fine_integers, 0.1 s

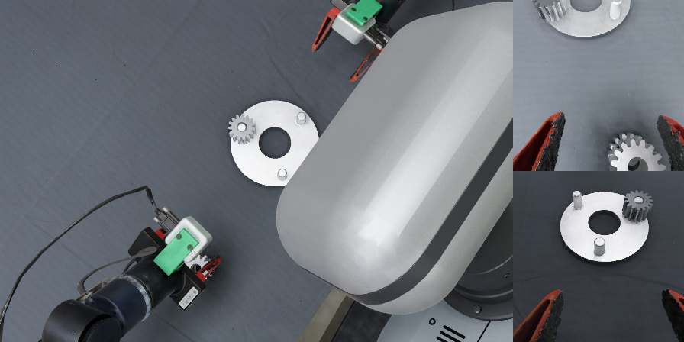R 269 -225 88, 8 79 -61, 99 -11 0, 63. L 281 112 78, -10 -67 -74, -99 16 -1, 63. Camera 170 125 958, 11 -16 -98, -82 -57 0
26940,-22535,8774,-17778,-15992,-8698,6309,28148,11172,7804,16164,-19158,6425,6294

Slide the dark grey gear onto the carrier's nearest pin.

26946,-22538,8777,-17777,-16006,-8705,6442,26909,14366,5603,16739,-18801,6492,6360
